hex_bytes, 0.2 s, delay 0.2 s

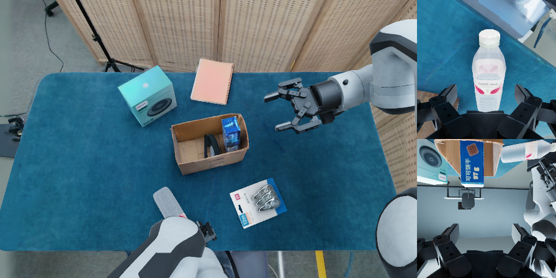R 165 534 294, -95 20 -23, 23 0 -97, 77. L -66 736 7, -27 86 42, -83 1 -56, 83. Camera 830, 0 92 38, 100 0 0

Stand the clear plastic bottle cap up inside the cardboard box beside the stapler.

8008008008008008001A28048007FD80080080007B
